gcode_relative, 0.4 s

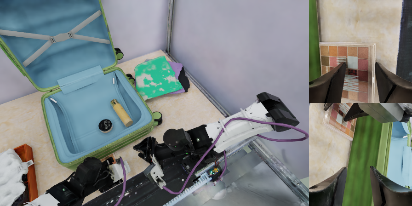R 128 -59 108, 33 85 -40, 55 17 82, 39. L 133 67 25, 24 -64 -73, -96 -3 -29, 46. Camera -114 3 753, 52 -29 -80, -49 -87 0

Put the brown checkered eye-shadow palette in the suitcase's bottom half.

T1 G91 G1 X0.0 Y0.0 Z0.0 A0.0 B0.0 C0.0 S37.5
T2 G91 G1 X3.8 Y-2.3 Z16.3 A-0.9 B2.8 C-0.4 S45.5
